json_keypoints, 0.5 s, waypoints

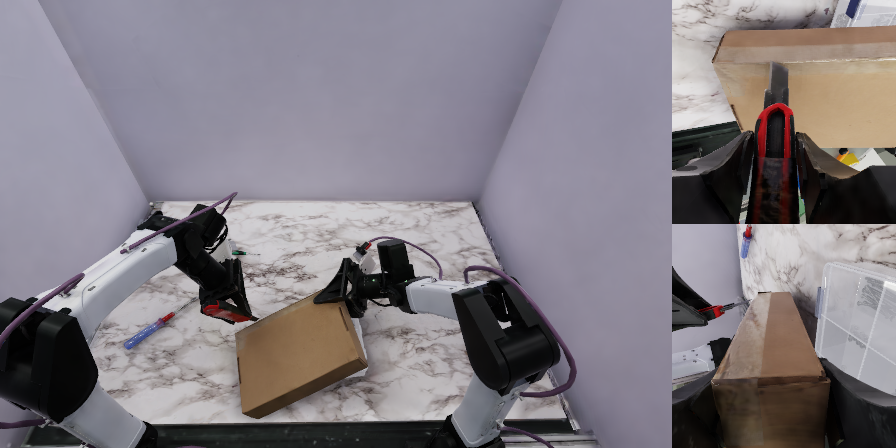R 298 -46 116, 19 89 -41, 6 -43 -90, 59. L 253 146 159, 2 -39 -92, 23 -90 38, 32. Camera -126 -44 816, 70 -3 -71, -2 -100 2
{"right": {"points": [275.2, -153.3, 165.2, 295.8, -29.3, 152.0, 300.5, -63.0, 80.5]}, "left": {"points": [250.8, 193.1, 269.4, 258.8, 122.9, 168.9, 247.0, 169.7, 148.9]}}

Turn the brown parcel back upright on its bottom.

{"right": {"points": [275.2, -153.2, 165.3, 296.9, -37.7, 134.2, 299.2, -54.5, 98.4]}, "left": {"points": [259.7, 191.1, 260.9, 269.9, 136.9, 153.9, 265.5, 154.8, 146.3]}}
